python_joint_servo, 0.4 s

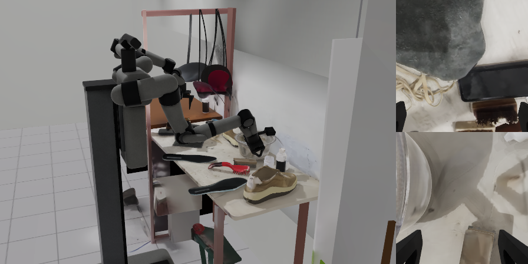R joints -8 -21 9 -95 7 81 6, 572 -79 87, 46 28 -84, -8 -93 -36, 60. L joints -23 104 -27 -116 -7 -23 -64, 357 405 200, 0 0 -100, -87 49 0, 89. Camera -363 -1632 837, 35 87 -34, 93 -37 0
right.servo_j([-0.145, -0.365, 0.159, -1.653, 0.128, 1.408, 0.104])
right.gripper.move(0.060)
left.servo_j([-0.398, 1.818, -0.463, -2.032, -0.129, -0.406, -1.111])
left.gripper.move(0.089)

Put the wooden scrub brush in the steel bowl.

right.servo_j([-0.034, -0.287, 0.086, -1.661, 0.293, 1.333, 0.223])
